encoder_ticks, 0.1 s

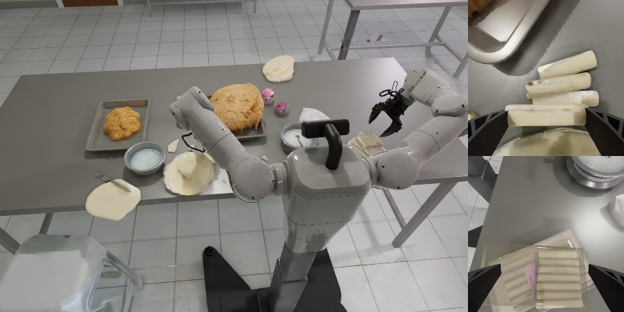R joints 36 -30 -65 -60 53 -27 84, 410 -433 172, -6 44 -90, 99 14 0, 89. L joints 150 56 -102 -78 -89 19 -36, 481 325 50, 11 -14 -98, -81 -59 0, 78. Camera -529 318 1125, 66 -7 -75, -11 -99 0
2461,1707,1314,1366,2648,1737,3002,89,3756,2687,892,1163,1038,2262,1642,78

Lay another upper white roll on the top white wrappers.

2461,1707,1314,1366,2648,1737,3002,90,3734,2685,900,1153,1042,2270,1631,76
